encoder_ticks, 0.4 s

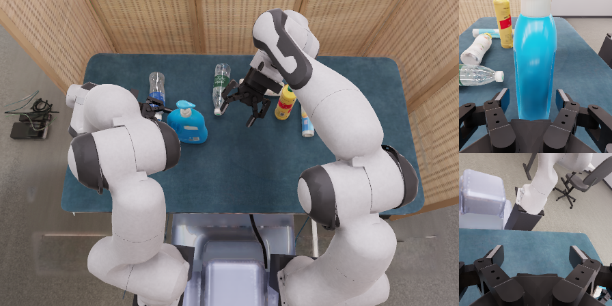R joints 12 24 3 -91 38 73 147, 449 38 313, -71 43 -55, 19 88 44, 85. L joints -15 35 45 -117 -69 80 110, 496 281 143, 1 -90 -44, -100 -1 0, 62. Camera 57 32 1156, 31 2 -95, 9 -100 1
2182,2320,2080,1016,2478,2879,3717,85,1883,2442,2564,716,1257,2959,3304,62

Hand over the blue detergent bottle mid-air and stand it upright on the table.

2182,2320,2080,1016,2478,2880,3717,85,1880,2438,2569,713,1260,2948,3301,62
